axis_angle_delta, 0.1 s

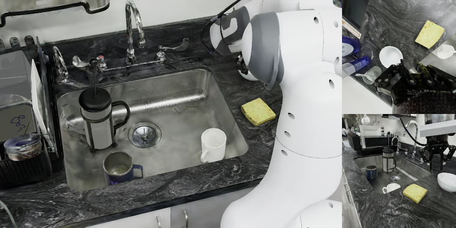R 615 -199 103, 14 -16 -98, -61 77 -21, 40. Camera -284 312 1001, 64 -19 -75, -27 -96 1

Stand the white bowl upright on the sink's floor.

position: 1.0 0.1 -0.8; rotation: -0.82 0.19 0.54 1.6; gripper: 4.0
